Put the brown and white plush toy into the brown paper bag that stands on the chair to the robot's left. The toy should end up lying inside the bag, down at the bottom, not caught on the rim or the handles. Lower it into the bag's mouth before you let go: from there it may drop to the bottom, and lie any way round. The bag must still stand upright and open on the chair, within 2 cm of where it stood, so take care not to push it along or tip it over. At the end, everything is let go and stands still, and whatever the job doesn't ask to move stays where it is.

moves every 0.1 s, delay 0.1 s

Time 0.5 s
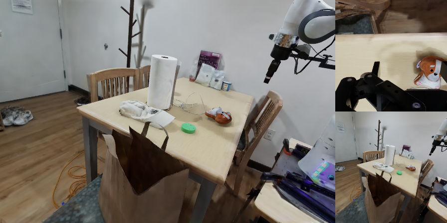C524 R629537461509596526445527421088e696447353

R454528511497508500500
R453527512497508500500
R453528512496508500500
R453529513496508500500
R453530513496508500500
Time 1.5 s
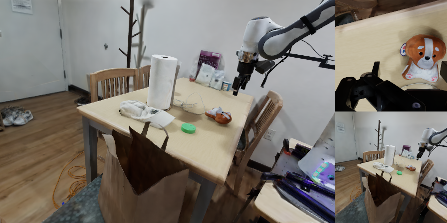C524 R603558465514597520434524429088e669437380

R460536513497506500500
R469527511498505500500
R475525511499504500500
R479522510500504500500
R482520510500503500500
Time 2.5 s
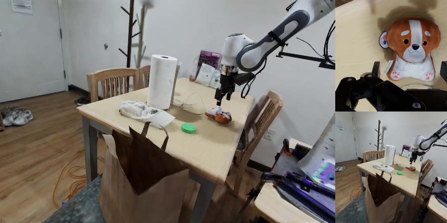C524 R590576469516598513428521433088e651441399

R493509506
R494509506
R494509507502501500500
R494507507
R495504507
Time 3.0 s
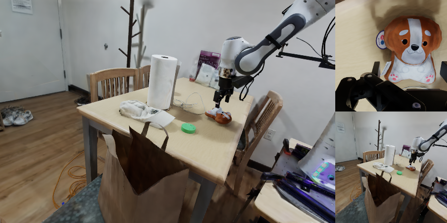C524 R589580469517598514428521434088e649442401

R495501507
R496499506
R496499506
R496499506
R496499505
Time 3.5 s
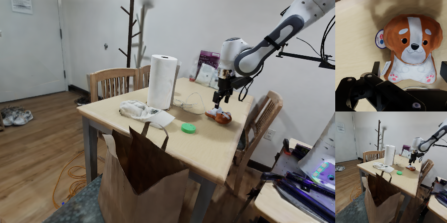C524 R588580470517598514428522434088e648443401

R497500504
R499500502
hold
hold
hold
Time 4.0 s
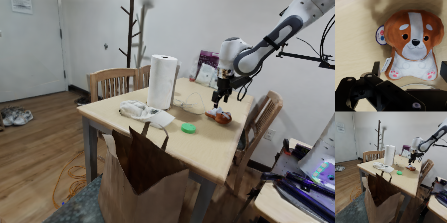C524 R587580471517597515428522434088e647443402

hold
R499507496
R498514493500498501500
R500523494
R503530496
R505524497
R506523499
R506520500
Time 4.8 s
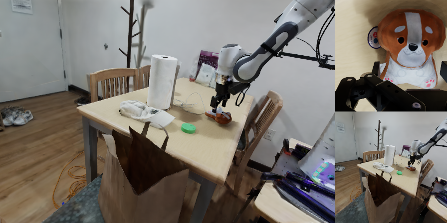C524 R587588470516598515429522433088e644445406

R506517501
R505516501
R505514500
R504512500
R504511500
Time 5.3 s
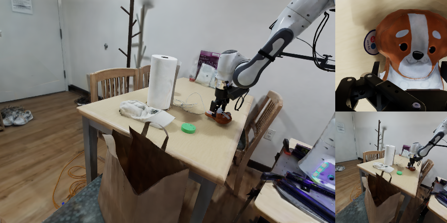C524 R588594471516598515429522433088e642447409

R503507500
R503507500
R503507500
R502507501
R502506500
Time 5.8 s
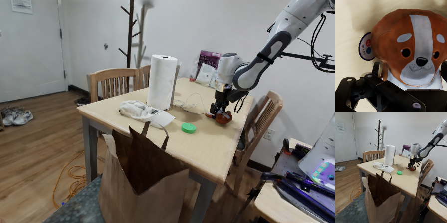C524 R589597471515598515429522433088e640449411

R502504500
R501502500
hold
R501500500500501500460
R501500500500501500460
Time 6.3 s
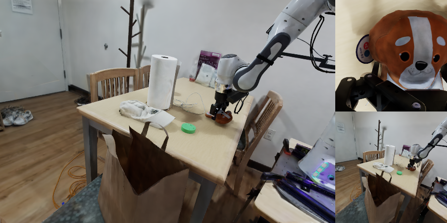C524 R589599471515598515429522433086e640449412

R501500500500500500460
R501501499500500500460
R501501499500500500460
R501501499500500500460
hold
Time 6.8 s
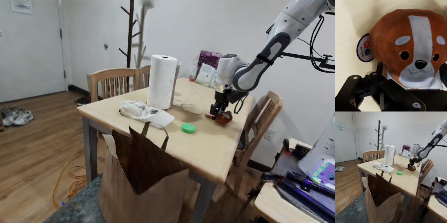C524 R589598472515598516429522433078e640449411

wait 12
R498489496
R496478494
R491460488500500501490
R488444483500500502490
R484433475500501503490
R482428470500500504490
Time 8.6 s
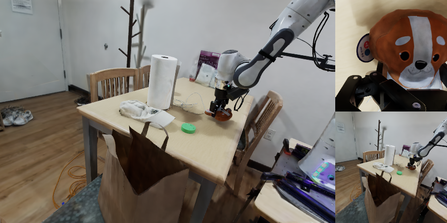C524 R586592470514598517428522434078e643446407

R483433467500499504490
R485441467500499504490
R486449466499499503490
R485455466499499503490
R483459465499500504490
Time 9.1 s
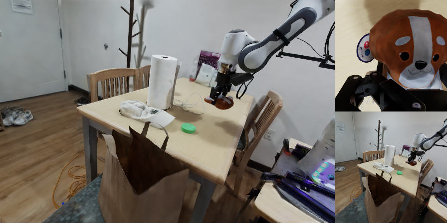C524 R578570460508598519426519435078e653440393

R481462464499500504490
R479465462499501504490
R478467460500501504490
R476470459500501505490
R476472458500501505490
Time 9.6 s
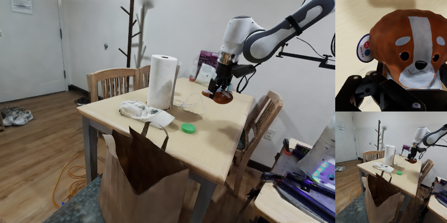C524 R570561449503598521426516435078e658438386

R476476457499501505490
R476478457499502504490
R476482457499502504490
R475484457499502504490
R473486457500501505490
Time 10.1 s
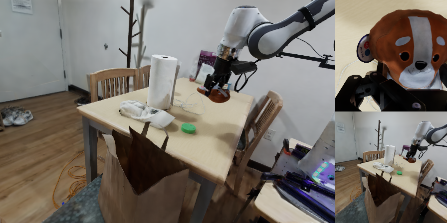C524 R560556435497597523425512435078e660438381

R471487457500501505490
R468488458500501506490
R466489460500501506490
R465490461500501506490
R464492462501501505490
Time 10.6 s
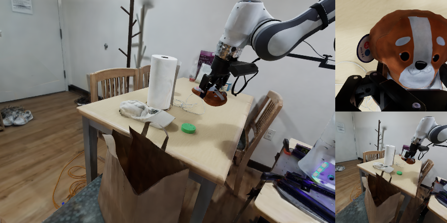C524 R551554420491597524423508436078e660438379

R463493462501500505490
R462494463501500505490
R461495463501500504490
R461495463501500504490
R460495462500500504490
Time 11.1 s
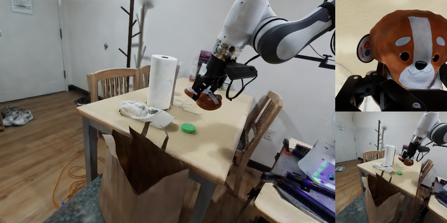C524 R541553405485595526422505437078e657438378

R461495463500500504490
R469495473
R471495476
R474495479500500502490
R475494479
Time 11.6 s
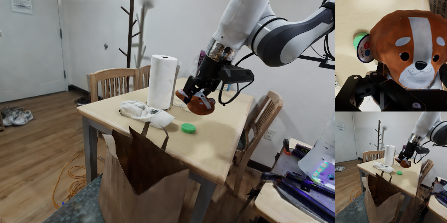C524 R531554393480594526422501437078e650439380

R479494481
R481494483
R483494487
R485494489501501500490
R487493490
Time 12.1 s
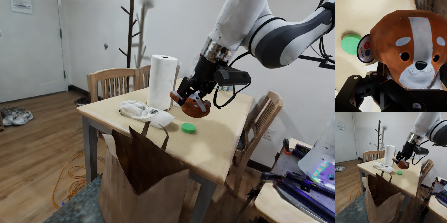C524 R527554388478594526422499437078e647440381

R488493490
R488493489
R488492490
R490493492
R492493495
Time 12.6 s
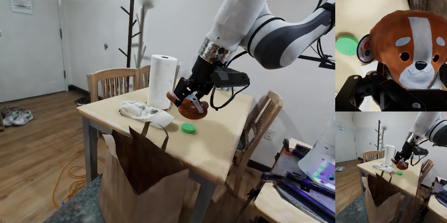C524 R524554385478594526422499437078e645441382

R494493497
R495492498
R495492498
R495493498
R496496499
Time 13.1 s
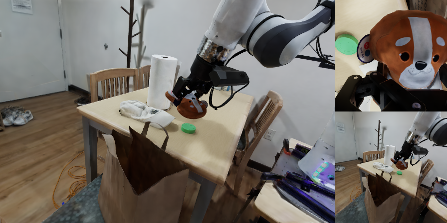C524 R523553384478594527422500438078e644441382

R498499500
hold
hold
hold
hold
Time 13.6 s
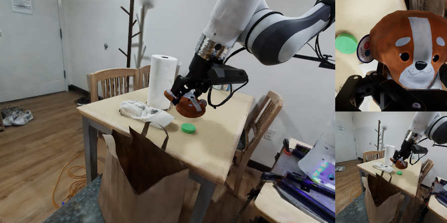C524 R522552384479594527422500438078e643442382

hold
hold
hold
R494499491
R488499482
R480500472
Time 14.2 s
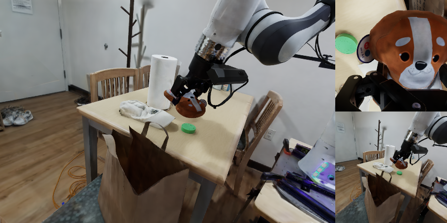C524 R522552383479594527422500438077e642442382

R475501465
R471502461
R469503459
R468504460
R468504460
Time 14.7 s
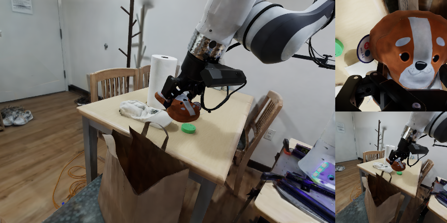C524 R515551370478594527422500437077e635445383

R467505460
R467505460500500499490
R468511461
R469517462
R474529469
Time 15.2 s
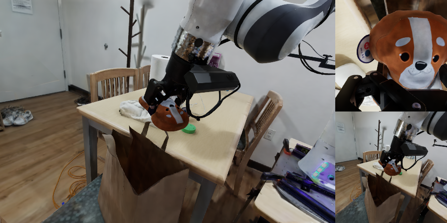C524 R505552356478594527422500437077e624451382

R478539476
R485546486
R489550493
R492550496
R492549496
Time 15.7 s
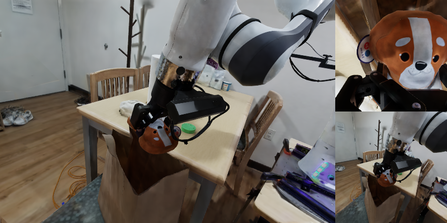C524 R500566350480594527422502438077e613460381

R493548495
R494546495
R495534494
R495529495
R494525495500498503490
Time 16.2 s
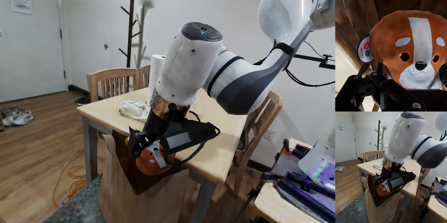C524 R500582350481594527422502438077e607466381

R494523495500498503490
R495521496
R496517496
R496514496
R496512495
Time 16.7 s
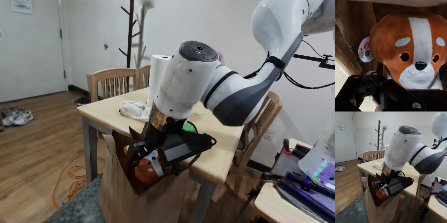C524 R500589350480594526422501437077e605469380

R496512495
R496513495
R496514496
R496512496
R496509496
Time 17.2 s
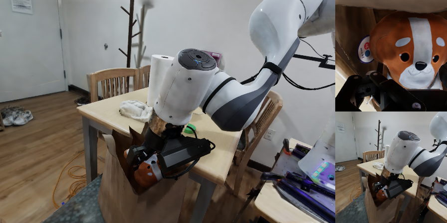C524 R500593350480594526422501437077e604471380

R496506496
R495504496
R496503496
R497503496
R498503497
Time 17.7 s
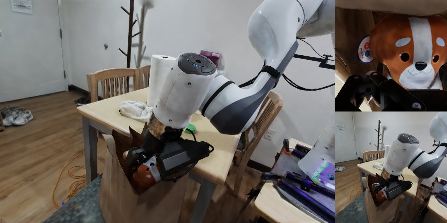C524 R499594349479594526422500437077e603472379

R499502499
hold
hold
hold
R500500501500500500514
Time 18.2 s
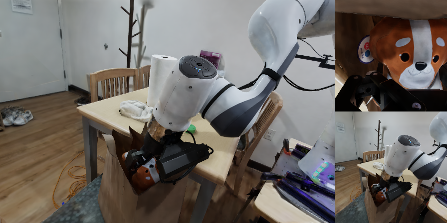C524 R499595348478594527423500437077e603472378

R501500500500500500511
R501500500500500500510
R501500500500500499505
hold
hold
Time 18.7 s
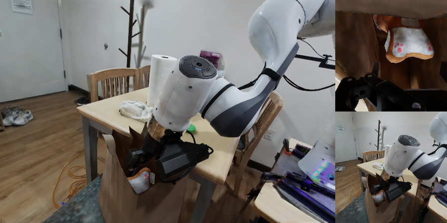C524 R498595349478594527423500437087e603472378

hold
hold
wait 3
R501487500
R501473500
R502454500497500497500
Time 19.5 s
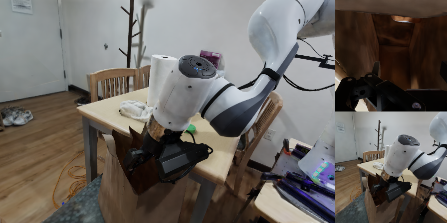C524 R498594349478594527423500437087e603471378

R504439501493500494500
R506429502489500490500
R507426503486499488500
R508434502487499489500
R507444500488499490500
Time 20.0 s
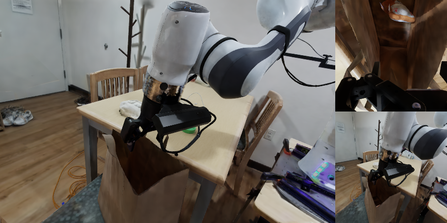C524 R497573349486598517422500438087e608466382

R508466498492499493500
R507483496495498496500
R507495496498498497500
R508499497
R507499497
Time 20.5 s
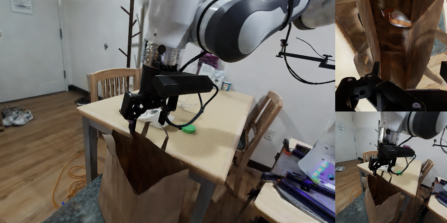C524 R497562349492599510422500437087e610463384

R506499497
R505499498
R504499500
R503498501
R502498501
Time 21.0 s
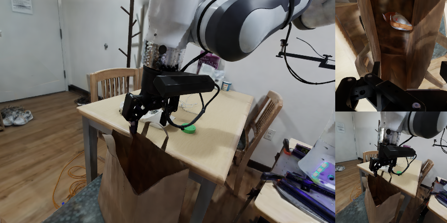C524 R498562348494599508423500437087e610463384

R502498501
R501498502
R501498501
R501499501
hold
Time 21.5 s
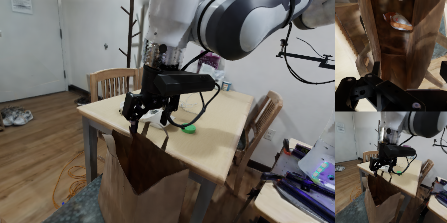C524 R498561348494599508423501437087e610463384

hold
hold
hold
hold
hold
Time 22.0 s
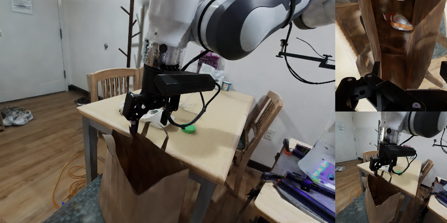C524 R499561348494599509423501437087e611463384

hold
hold
hold
hold
hold
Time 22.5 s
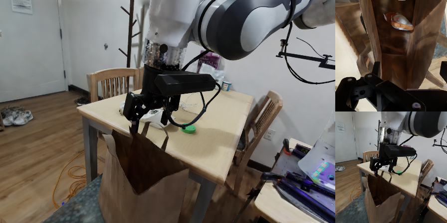C524 R499561348494599509423501437087e611463384

hold
hold
hold
hold
hold
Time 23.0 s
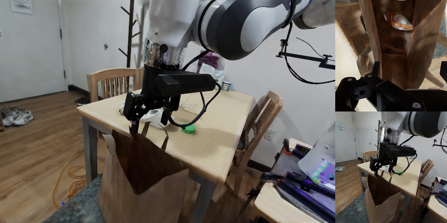C524 R499561348494599509423501437087e611463384

done
